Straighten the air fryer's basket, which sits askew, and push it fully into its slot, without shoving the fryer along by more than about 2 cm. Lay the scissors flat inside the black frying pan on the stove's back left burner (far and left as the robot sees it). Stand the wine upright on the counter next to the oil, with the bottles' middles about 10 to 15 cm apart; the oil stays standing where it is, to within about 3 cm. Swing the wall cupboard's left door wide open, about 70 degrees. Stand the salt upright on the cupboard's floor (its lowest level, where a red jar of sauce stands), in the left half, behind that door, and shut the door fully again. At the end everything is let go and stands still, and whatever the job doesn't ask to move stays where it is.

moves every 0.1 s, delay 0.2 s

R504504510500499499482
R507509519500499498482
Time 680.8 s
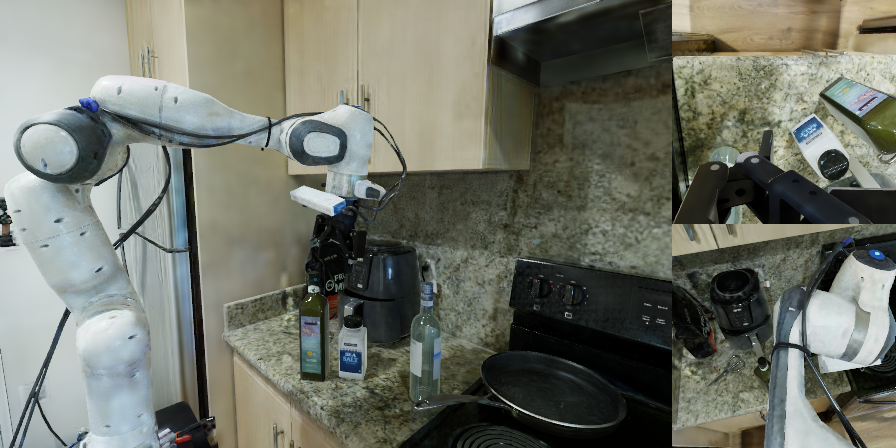C508 R497550436484598511436481574088e393484394

R514517538499498497485
R519524553499497496495
R522531567499497495500
R524536575499497494500
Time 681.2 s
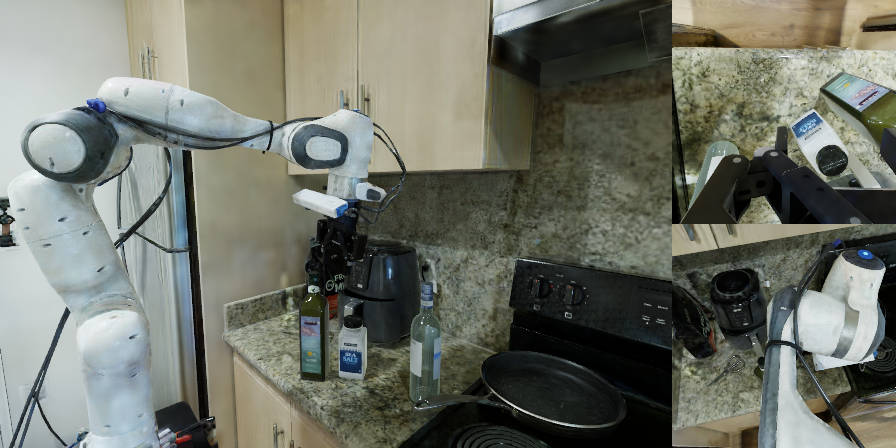C508 R500553443486599510433483573070e396484397

R523538578499497494500
R522539578499496494500
R518539577499496493500
R516539577500496493500
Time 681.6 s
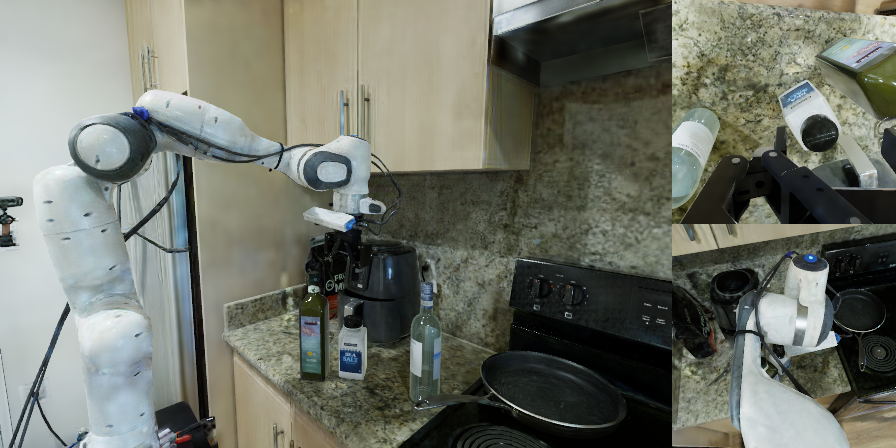C508 R505565465492599507428489569070e403485405

R511542577500496493500
R508543576500495493500
R506548569500495493500
R506551563500496493500
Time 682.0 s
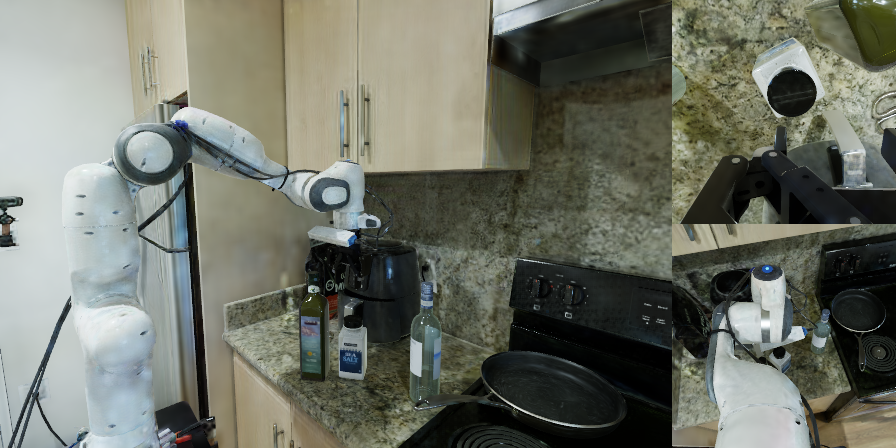C508 R507579488498600506424495564070e411487416

R507556548500497494500
R509558536500498495500
R510557522499500497500
R510554512
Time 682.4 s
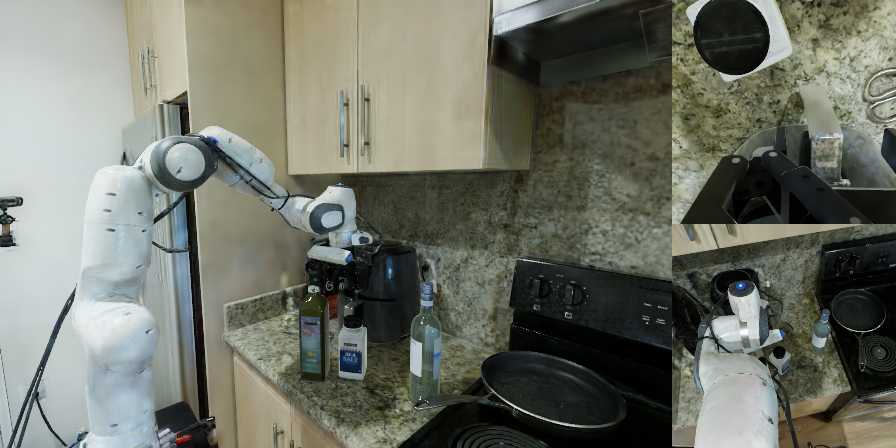C508 R507596505503600507420498560070e417492426

R509544506
R507534505
R504519504
R503508503
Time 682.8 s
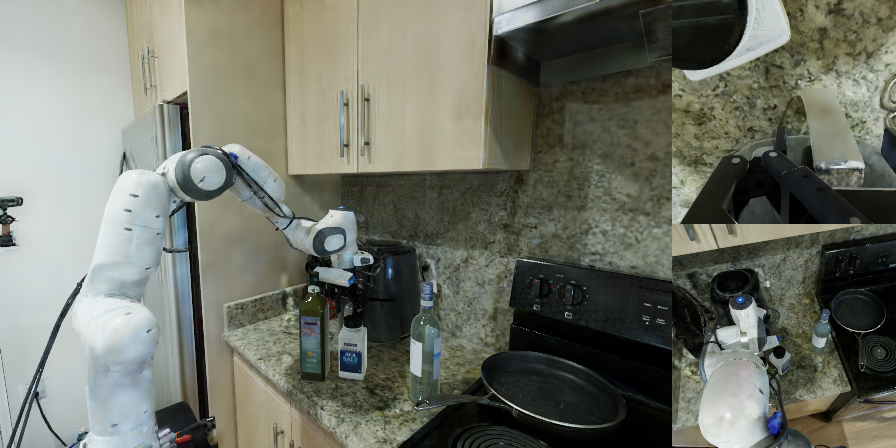C508 R509612507504600506420500560070e422496432

R501500503
R501497503
R501497503
R501497502
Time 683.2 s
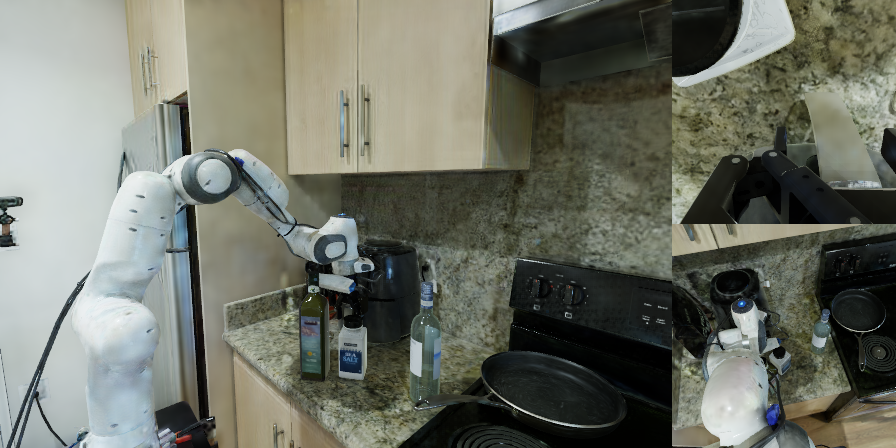C508 R509614508504600505420500560070e424497434

R500498502
R500498501
hold
hold
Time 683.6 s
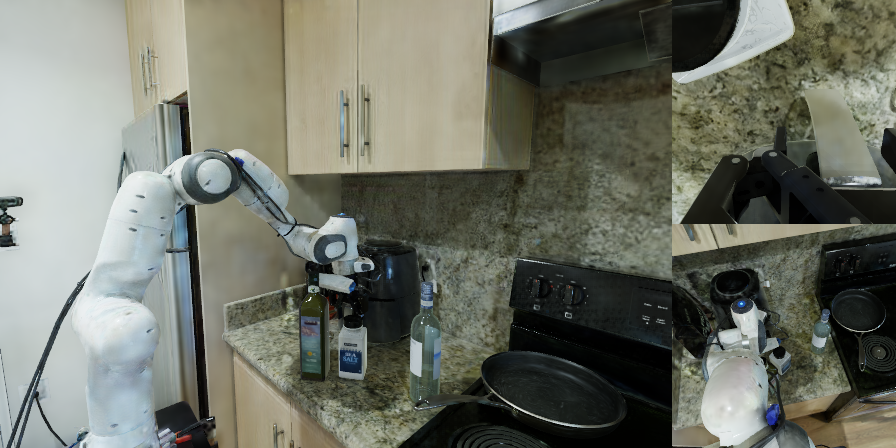C508 R509614508505600506421500561070e424497434

hold
hold
R499499499501500500460
R499499499501500500460
R499500499500500500460
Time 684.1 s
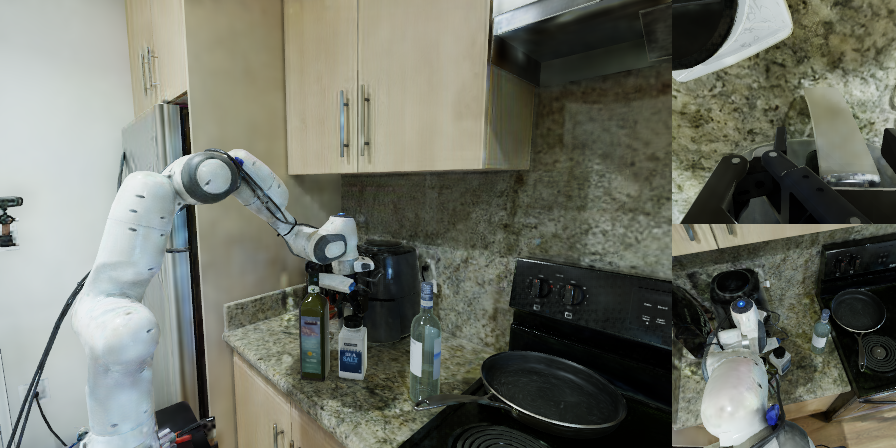C508 R510614508505600506421500561068e424497434

R498501499500500500460
R498501499500500500460
R499501499500500500461
R500500499500499500468
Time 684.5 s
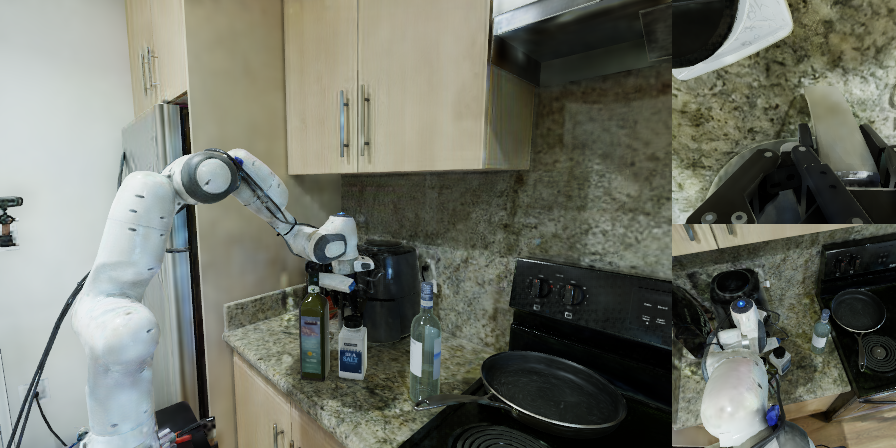C508 R509613508505600507421500561032e424497434

R500500499500499500468
R500500499500499500468
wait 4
R500498500
R500496500
R501494501
R501492502
R500492503500501500490
R498492505500502500490
R497492507501504500490
R496492508501505500490
R495493510501506499490
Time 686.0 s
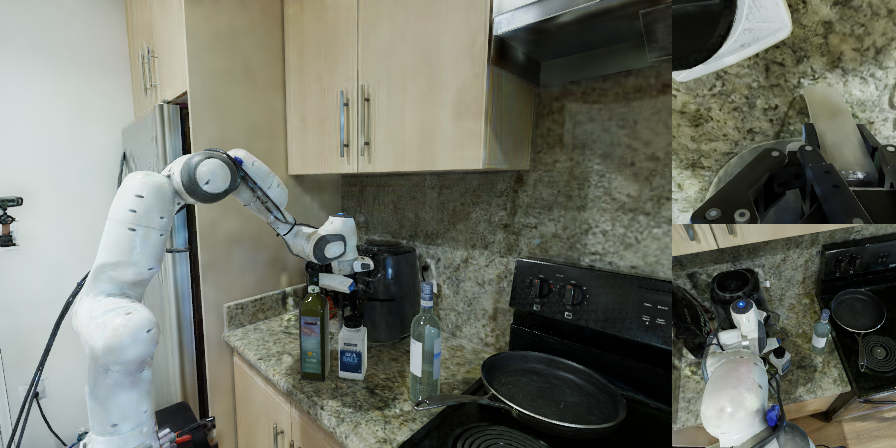C508 R509614508505600507421500561032e423497434

R493493511501506499490
R492493511501507499490
R492494511500507499490
R492494512501507499490
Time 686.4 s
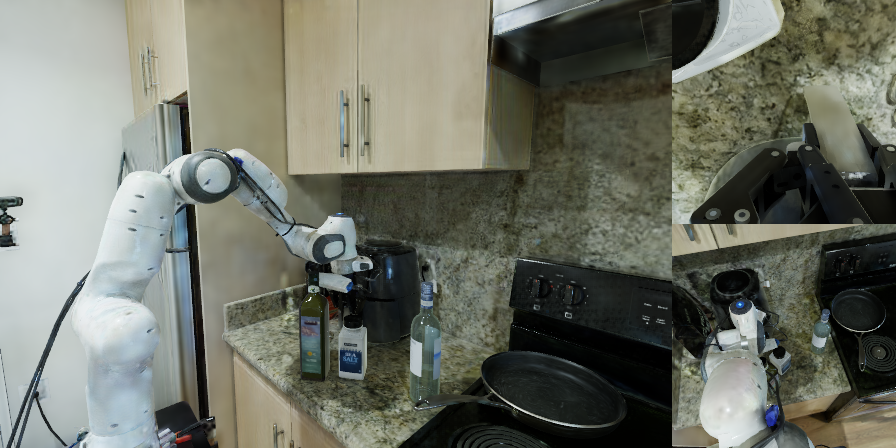C508 R509613510506600507423500564032e423497434

R493494513501507499490
R493494513501506499490
R493494514501506498490
R493494515501506498490
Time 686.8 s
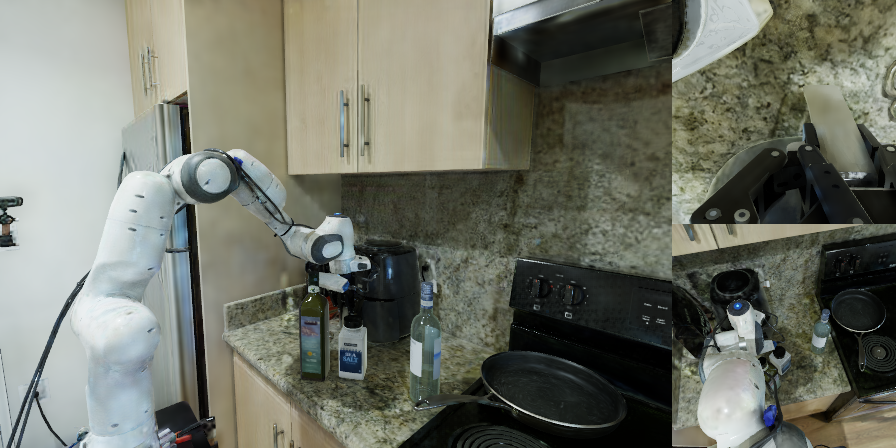C508 R508613511507599508426499568032e423497434

R493494516501506498490
R493493517501506498490
R494494518501506498490
R494494519502505497490
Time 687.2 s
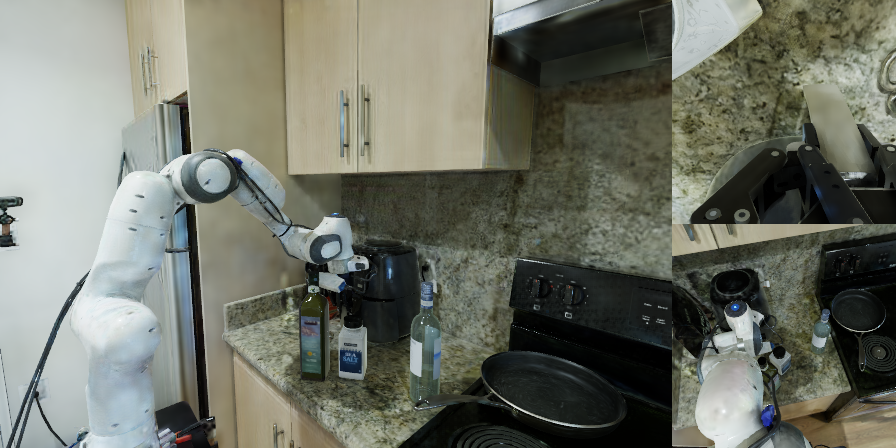C508 R507613513508599508430499571032e422497435

R494494520502505497490
R494494520502505497490
R494495522502505497490
R495495520502504497490
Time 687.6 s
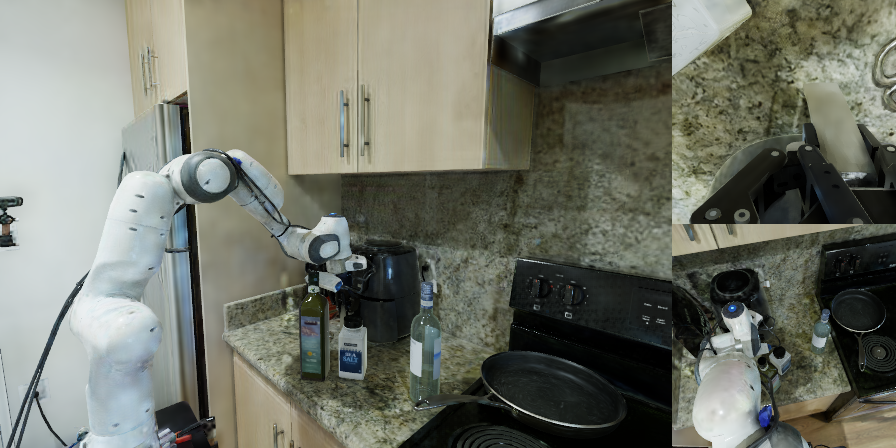C508 R507613514509599509433499575032e422497435

R497495518501503497490
R498495516501502497490
R499495515
R499495515
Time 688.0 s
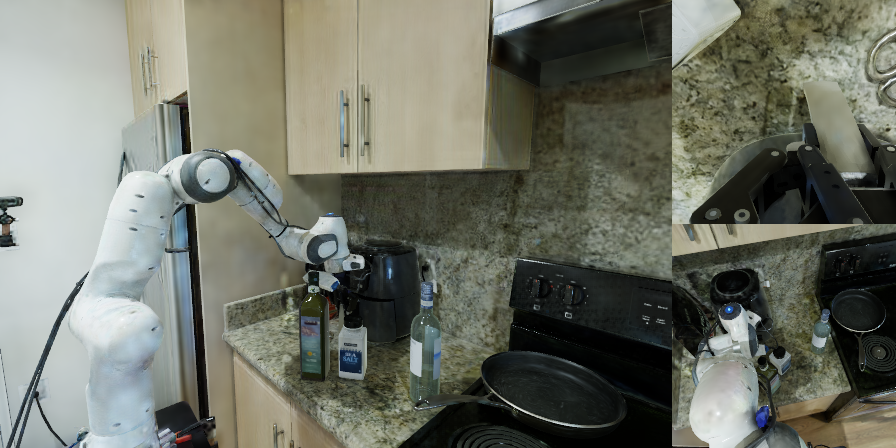C508 R506613516510599509436499577032e421497435

R499495514
R500495513
R502495511
R505496507
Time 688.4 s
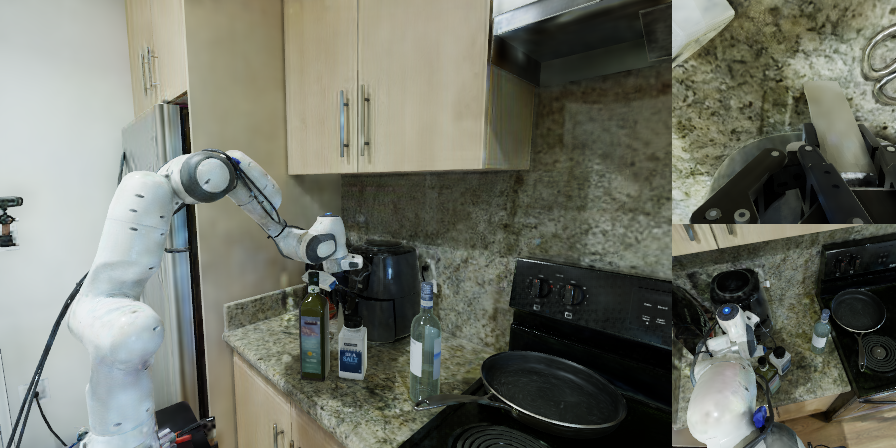C508 R504613518511599509437500578032e421497436

R507496503
R508497501
R507497500
R507498500
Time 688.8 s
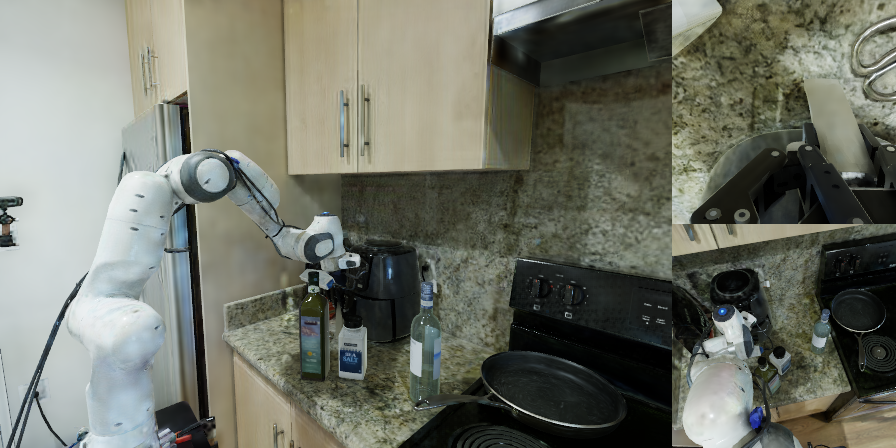C508 R504613519512599510437500578032e420497436

R507498500
R506499499
R506500499
R505501498
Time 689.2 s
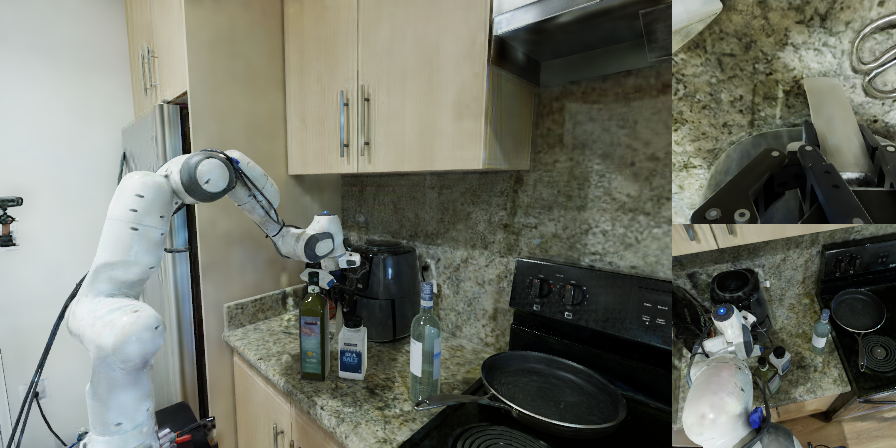C508 R504612520512599510437500577032e420497436

R505501498
R504501498
R504501498
R503502498
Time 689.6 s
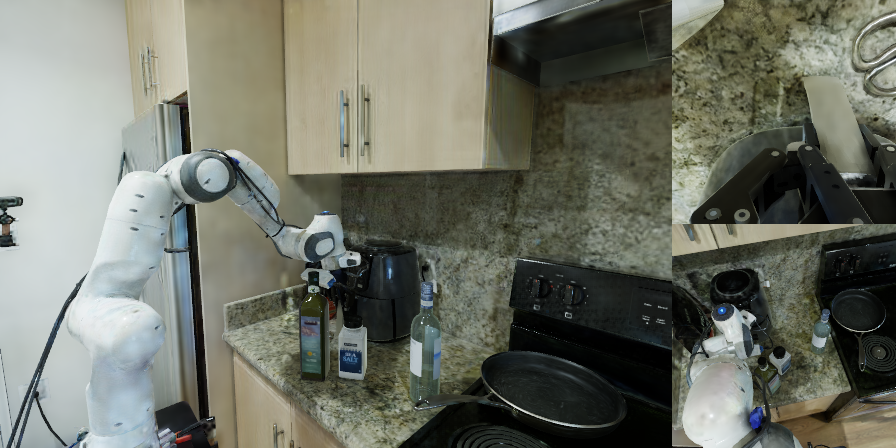C508 R505612520513599510436500577032e420497436

R503502499
R502502499
R502502499
R502502499
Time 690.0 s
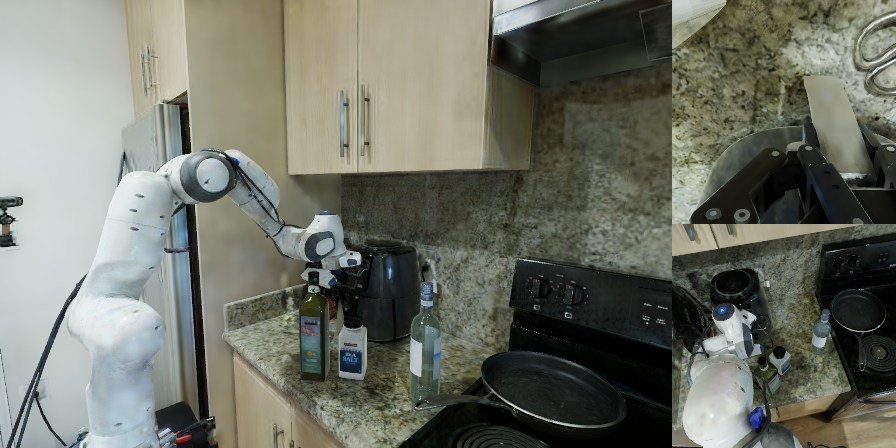C508 R505611520513599510436500577032e420497437

R502502499
R502502499
R502502499
R502502499
R502502499
R503503500
R505504501
R506505503501500500490
R507506503
R508507504501500499490
R508507505
R507506505
R506505504
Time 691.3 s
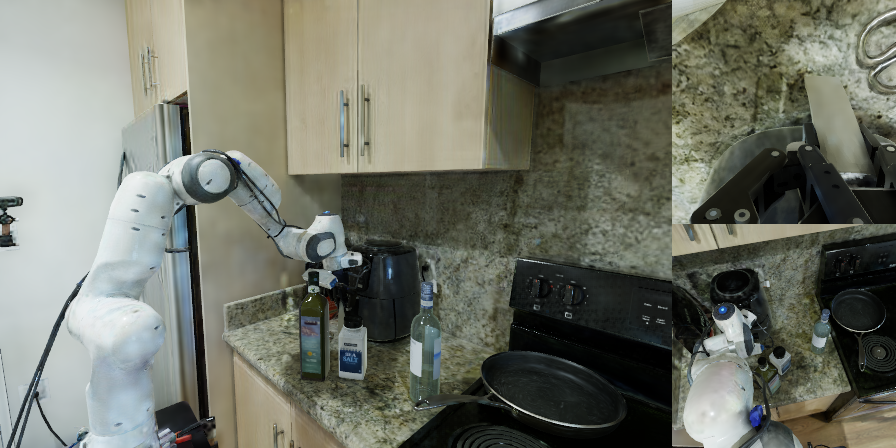C508 R506612520513599510436501576032e421498437

R504504503
R503503503
R503503502
R503503502
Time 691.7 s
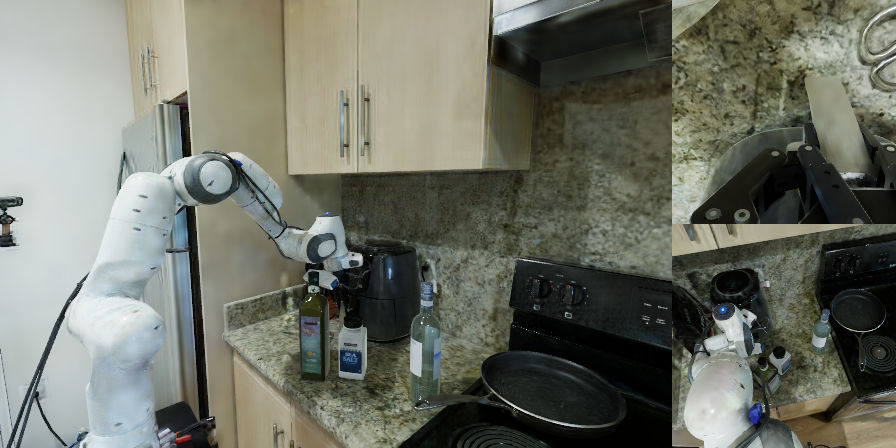C508 R507613521514598510436501576032e421498438

R503503502
R502503502
R502503501
R502502501
R502502501
R501502501
R501502501
R501502501
R501501501
R501501501
R501501501
R501501501
R501501501
R501501501
R503501502
R504501503
R505500505
R505500505
R506499507
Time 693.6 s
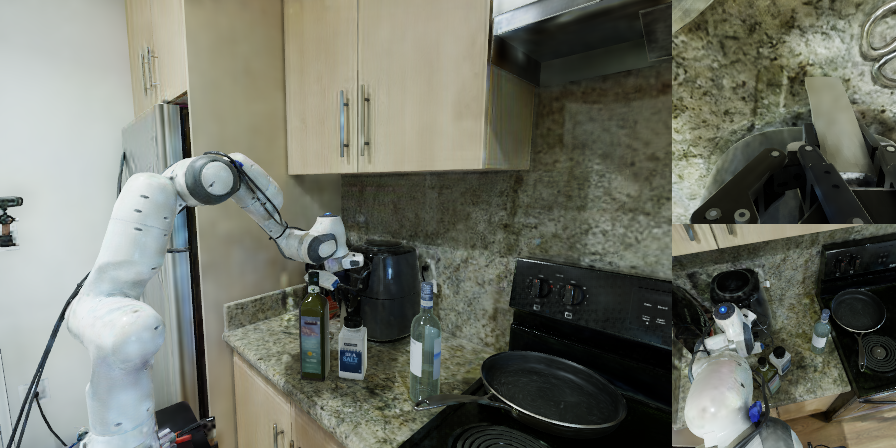C508 R508613521514598511436501576032e422499438

R508499508
R508499508
R508499508
R507499507
R507500507
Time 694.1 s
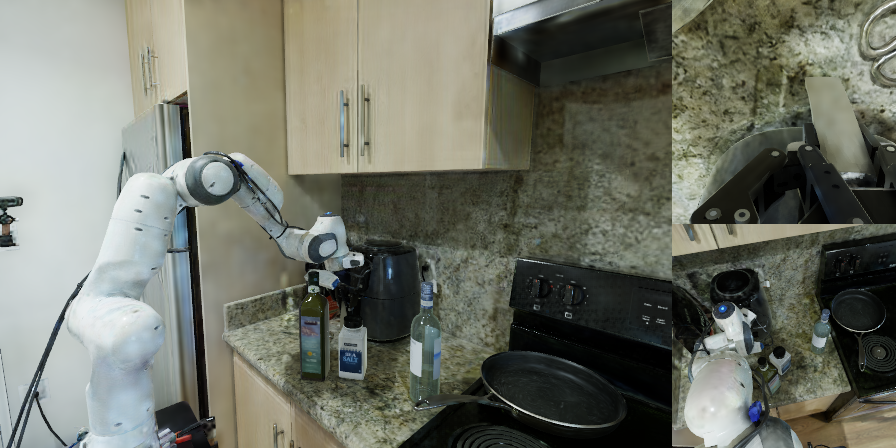C508 R508613522514599510436501576032e422499438

R507500507
R508500506
R508500506
R508500506
R508500506
R508500506
R508500506
R508500506
R508500506
R508500506503501498490
R509500506505501496490
R509500506505501496490
R509500506505501496490
R509500506505501496490
R509500506505501496490
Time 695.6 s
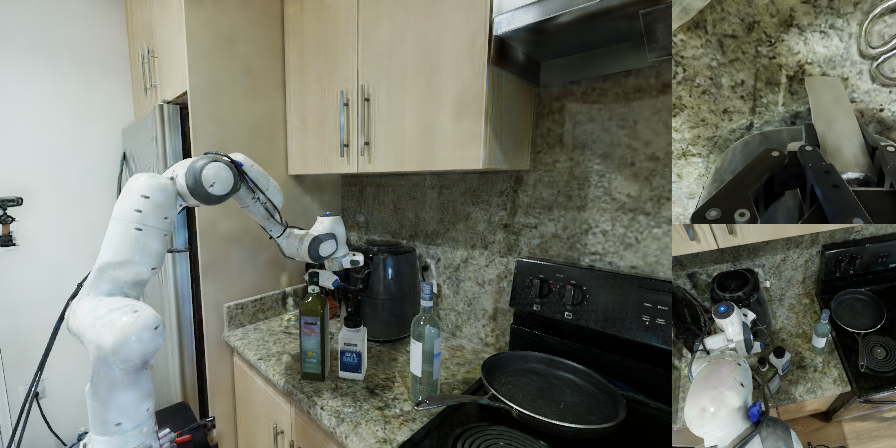C508 R508613522514598511435501576032e422499438

R509500506504501496490
R509500506504501496490
R509500506504501497490
R509500506504501497490
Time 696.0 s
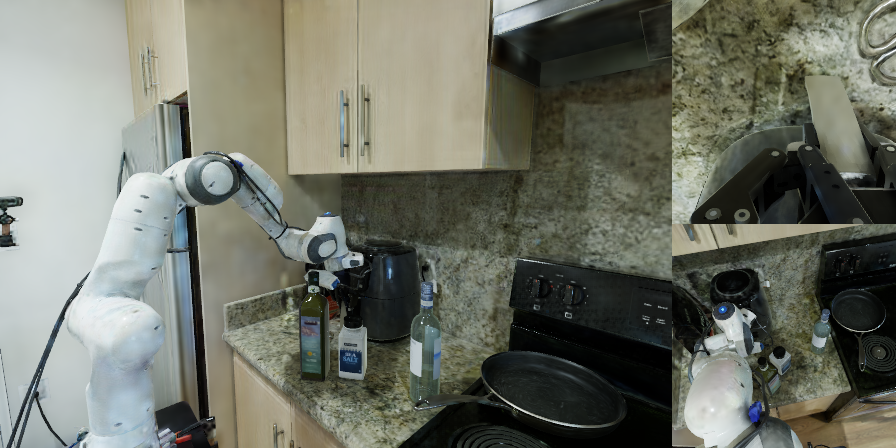C508 R508613522514598511435501576032e422499438

R509500506504501497490
R509500506504501497490
R509500506504501497490
R509500506504501497490
R509500506504501497490
R507499505504501497490
R505498503504501497490
R503497502504501497490
R502496501504501497490
R500495499504501497490
R498494498503501497490
R498494498503501497490
R498494497503501498490
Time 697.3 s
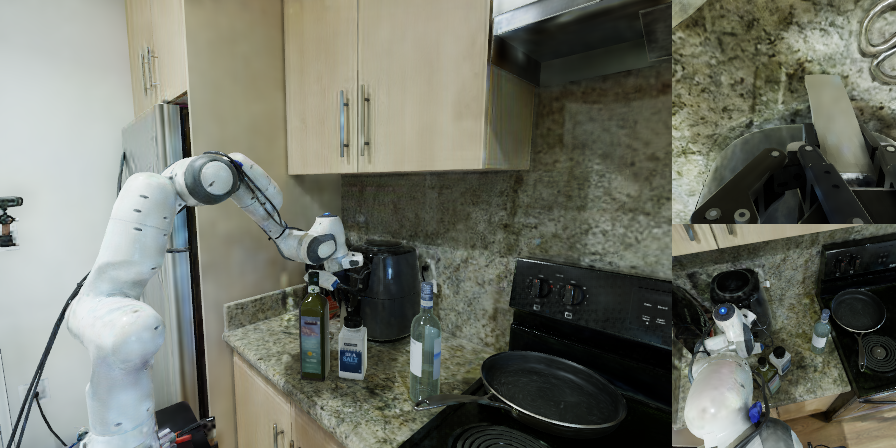C508 R508613522515598512435501576032e421498438

R498494497502501498490
R498495497
R498495497
R498495497
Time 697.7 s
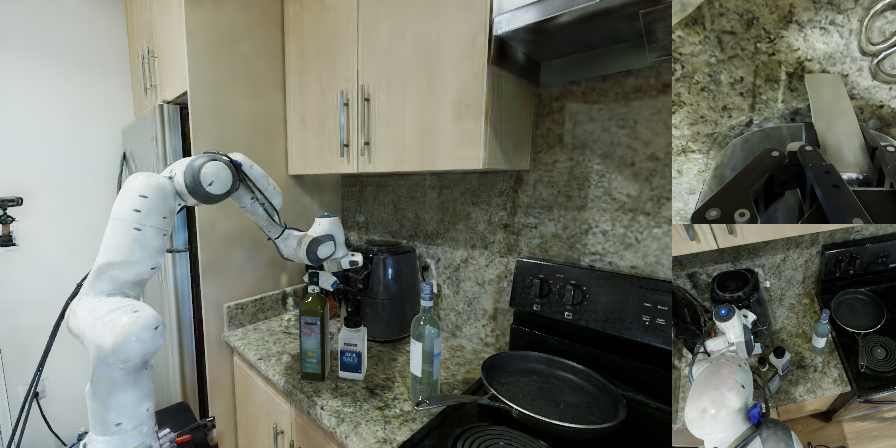C508 R508613522516598513435501576032e421498438

R498495497
R498495497
R498495497
R498495497
R498495497
R498494497
R498495497
R498492497
R498489498
R498490498
R498490498
R498490498
R498490498
R498490498
R498490498
R498490498
R498490498
R498490498
R498490498
R498490498
R498490498
R498490498
R499491499
R501492500
R502494501
R504495502
R505496503
R507498504
R508499505
R510500506
R510500506
R509500506
R509500506
R510500506
R510500506
R509500506
R509500506
R509500506
R510500506
R510500506
R510500506
R510500506
R510500506
R508499505
R506498503
R504497502
R502496501
R500495499
R498494498
R498494498
R498494498
R498494498
R498494498
R498494498
R498494498
R498494498
R498494498
R498494498
R498494498
R498494498
R498494498
R498494498
R498492498
R498489498
R498489498
R498489498
R498489498
R498489498
R498489498
R498489498
R498489498
R498489498
R498489498
R498489498
R498489498
R498489498
R498489498
R499491499
R501492500
R502494501
R504495502
R505496503
R507498504
R508499505
R510501507
R510501507
R510501507
R510501507
R510501507
R510501507
R510501507
R510501507
R510501507
R510501507
R510501507
R510501507
R510501507
R510501507
R508500505
R506499504
R504498502
R502497501
R500496499
R498495498
R498495498
R498495498
R498495498
R498495498
R498495498
R498495498
R498495498
R498495498
R498495498
R498495498
R498495498
R498495498
R498495498
R498492498
R498490498
R498490498
R498490498
R498490498
R498490498
R498490498
R498490498
R498490498
R498490498
R498490498
R498490498
R498490498
R498490498
R498490498
R500491499
R501492500
R502494501
R504495502
R505497503
R507498504
R508499505
R509501507
R509501507
R509501507
R509501507
R509501507
R509501507
R509501507
R509501507
R509501507
R509501507
R509501507
R509501507
R509501507
R509501507
R507500505
R506499504
R504498502
R502497501
R500496499
R498495498
R498495498
R498495498
R498495498
R498495498
R498495498
R498495498
R498495498
R498495498
R498495498
R498495498
R498495498
R498495498
R498495498
R498492498
R498490498
R498490498
R498490498
R498490498
R498490498
R498490498
R498490498
R498490498
R498490498
R498490498
R498490498
R498490498
R498490498
R498490498
R499491499
R501492500
R502494501
R504495502
R505497503
R506498504
R508499506
R509501507
R509501507
R509501507
R509501507
R509501507
R509501507
R509501507
R509501507
R509501507
R509501507
R509501507
R509501507
R509501507
R509501507
R504499503502501498528
R499498500502501498528
R499498500502501498528
R493502494500501501521
R487495488498501502512
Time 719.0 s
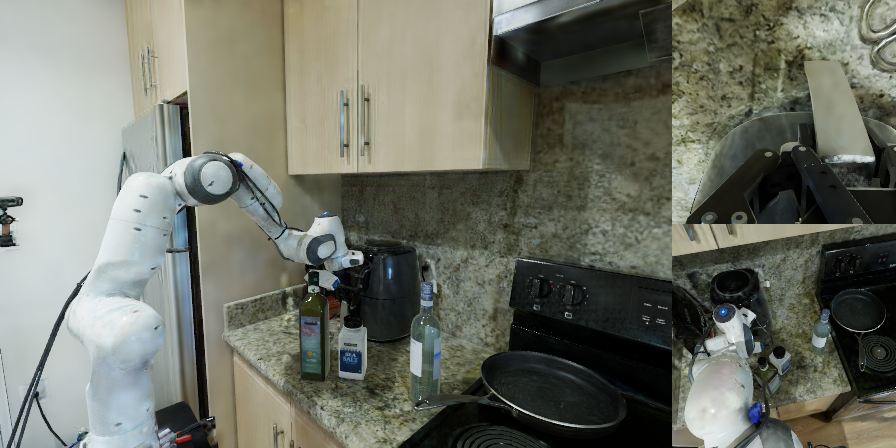C508 R510610525519597516435500576048e421498438

R483485485497501503500
R478463481498501503500
R472445476498501502500
R468427473499500500500
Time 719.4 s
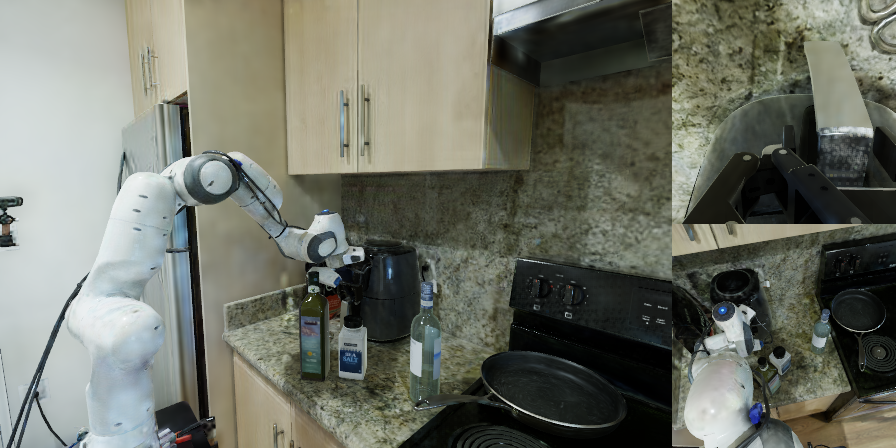C508 R512606526521596518435500576060e420497436

R465418471501500498500
R464416471504500495490
R462419471507499493490
R463424472508499491492
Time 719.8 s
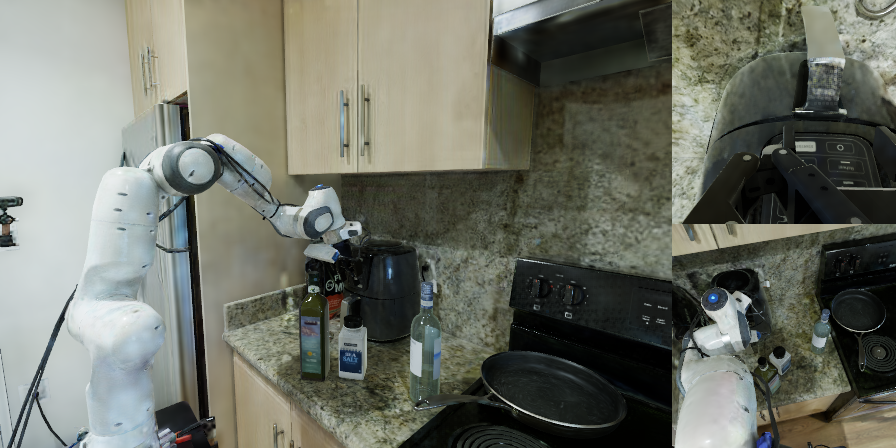C508 R511579526528593525434500575058e413491426

R464426474510499489500
R467428477512499488500
R468430480513498487500
R469432481513498488500
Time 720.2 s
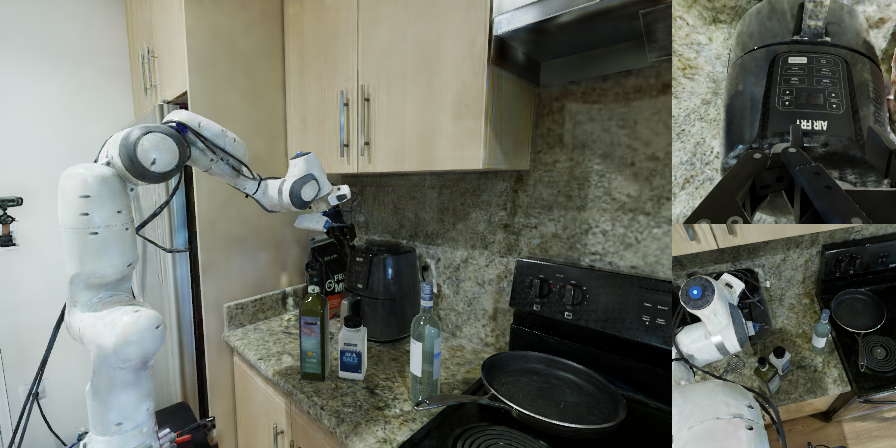C508 R509548524542583537432501574050e403485412

R469433482513498488500
R470433482513499488500
R471434482513499489500
R472435481513499489500
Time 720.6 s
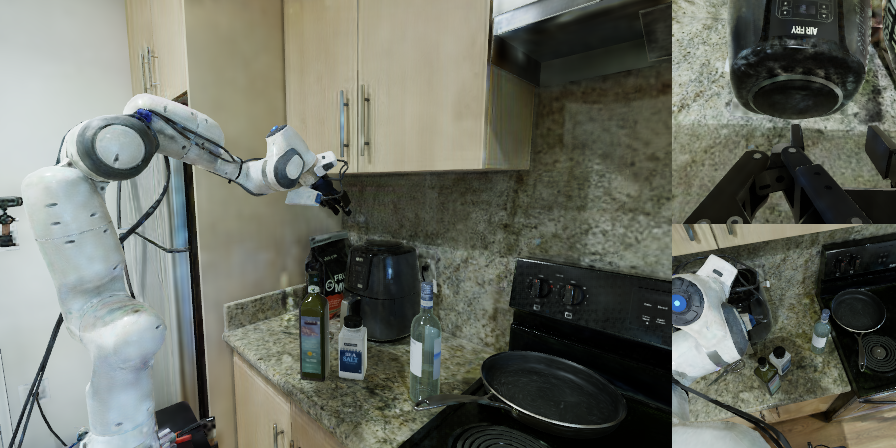C508 R505519522554567551430501572050e394484401

R474436480513500489500
R475436480512500489500
R475436481512500489500
R478439484512500490500
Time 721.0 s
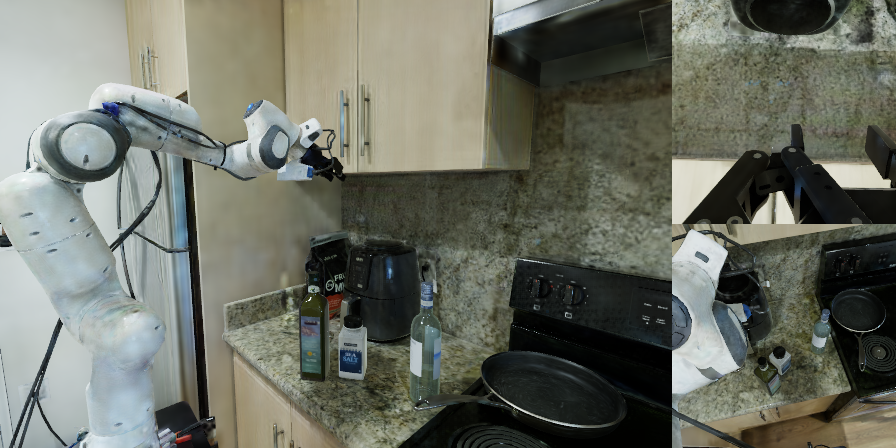C508 R501491520562548562429501571050e388485393

R481442487511500490500
R487454491509501492500
R491464496508501494500
R501479506506501496500
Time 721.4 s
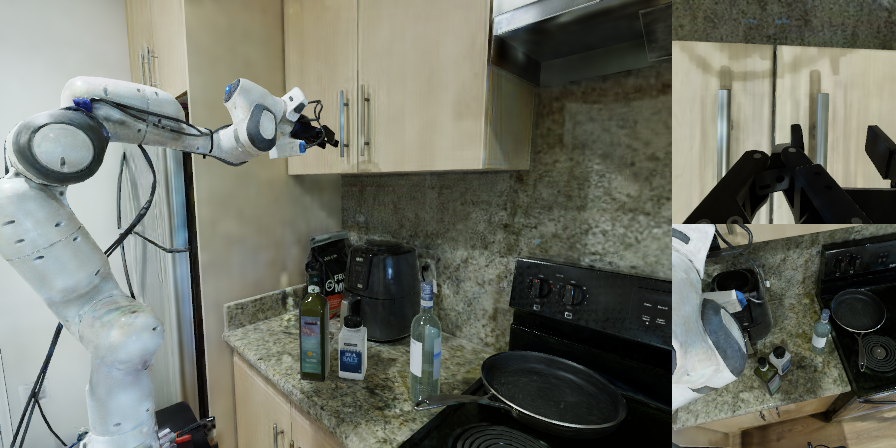C508 R496466516567528568428501570050e384485389

R510490514504501498500
R521506525
R529517533
R529523534
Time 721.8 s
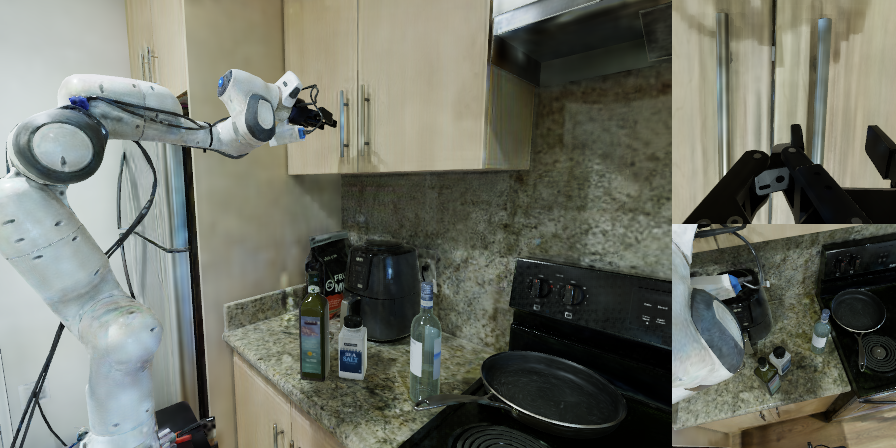C508 R498456517569519570429501570050e386485392

R526523531499500503500
R516519521499500503500
R508515512499500503500
R502513504499501504500
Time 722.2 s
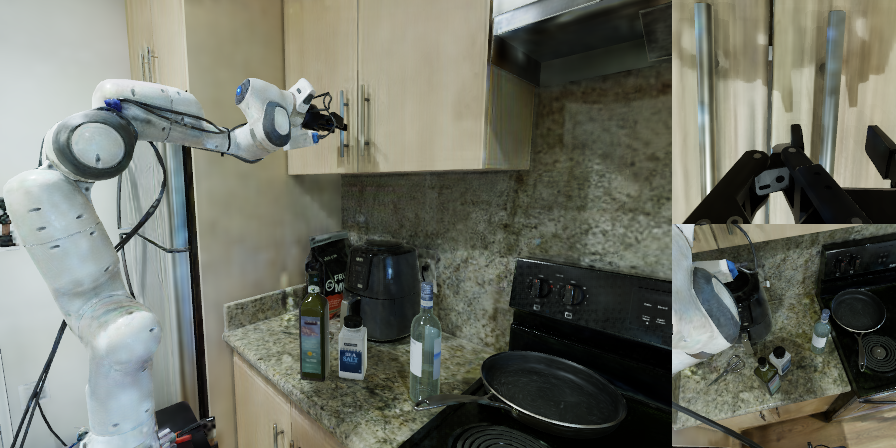C508 R506459526569518570429502570050e391484399

R499513500499501504500
R497514499499501504500
R497516500499500504500
R497516500498500504500
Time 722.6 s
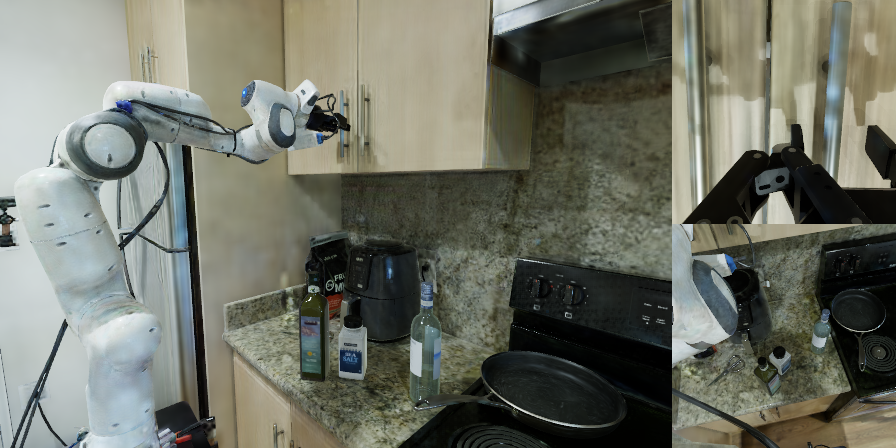C508 R507458527569518570429502570050e393484402

R497515499498500503500
R496511499498500503500
R496506498
R496502498
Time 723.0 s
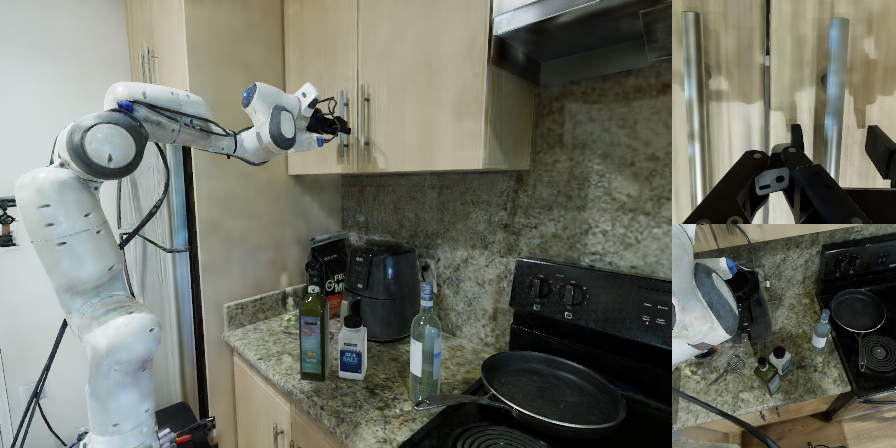C508 R507461528569520570429500570050e393484402

R496500497
R496500498
R497500499
hold
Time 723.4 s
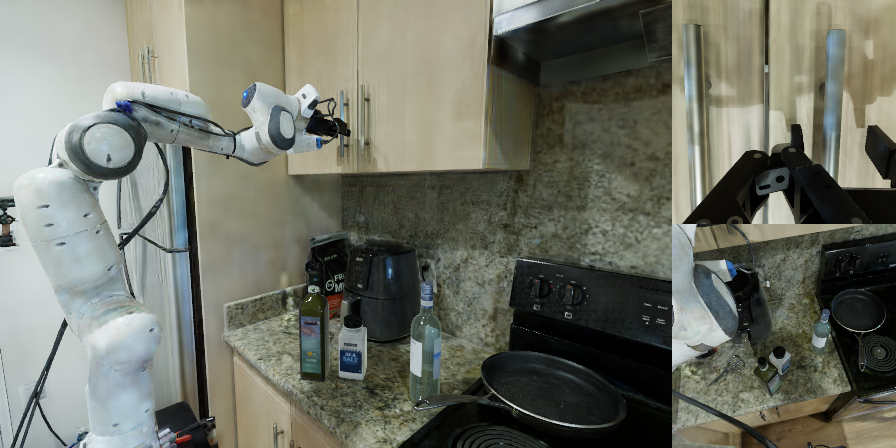C508 R507462527569521569429500570050e393484401

hold
hold
hold
hold
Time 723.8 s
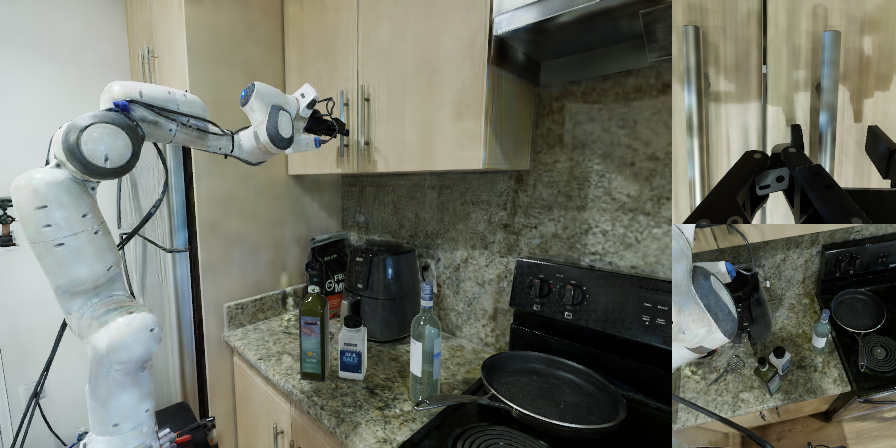C508 R506462527569521569429500570050e393484401

hold
R504500500
R506502501
R506502501501500500460
R505501502501500499460
R503500503501500499460
R503499504501500499462
R503499503501500499472
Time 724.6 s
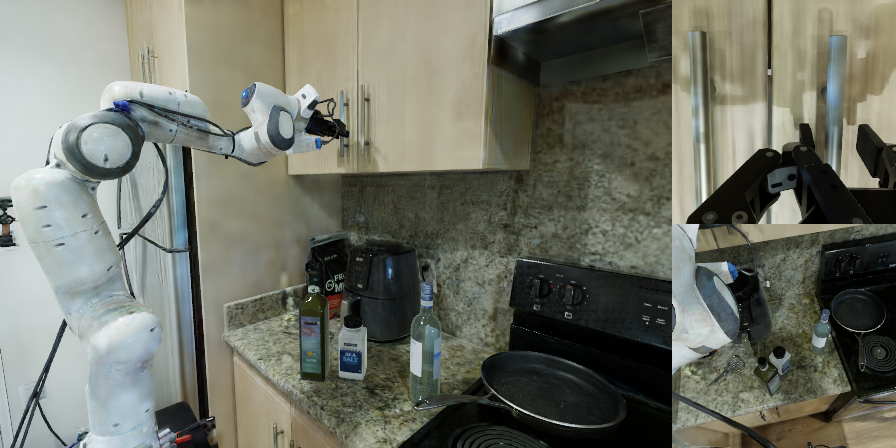C508 R507463527569522569429500571028e393484401

R503499503501500499481
R502499504501500499487
R502498504501500499487
R502498504501500499487
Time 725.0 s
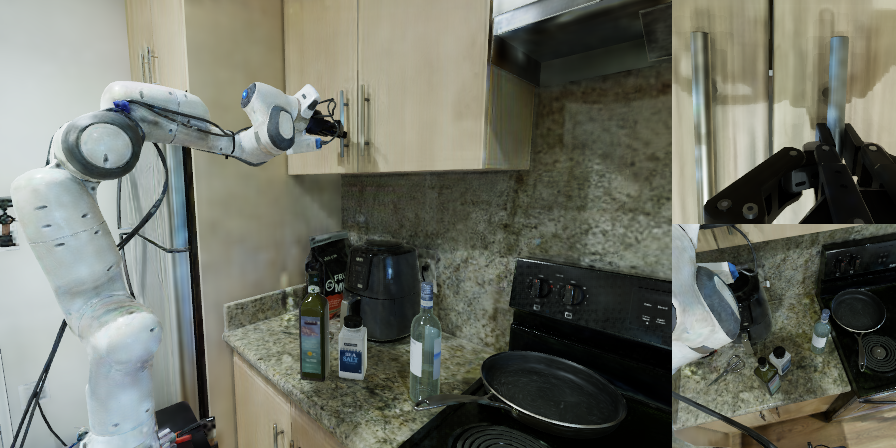C508 R507463526569522569429500571013e393484401

R502498504
R502498504
R502498504
R502498504
R495498499
R488499494
R471499484501502499490
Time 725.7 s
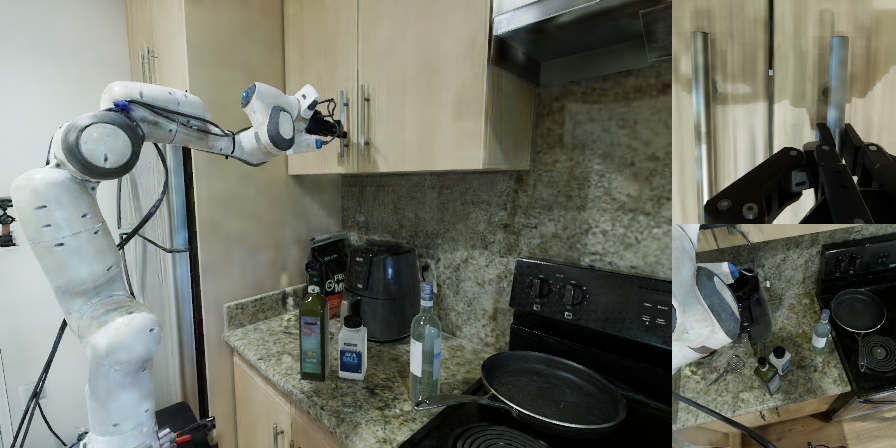C508 R507463526569522569429500571013e392484400

R454499473
R434499465500503500490
R419499460499503500490
R408499461499503499490
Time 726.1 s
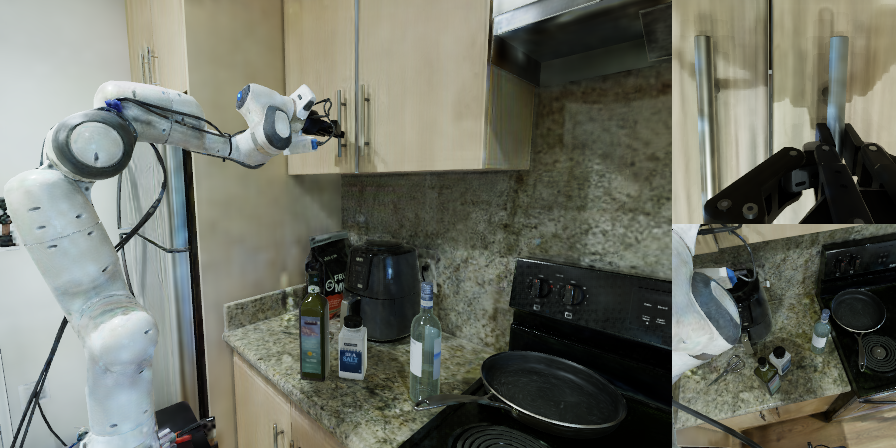C508 R502463523571520568431499572013e386485397

R402499464499503499490
R398499472499503499490
R398499479499503499490
R398499487500503498490
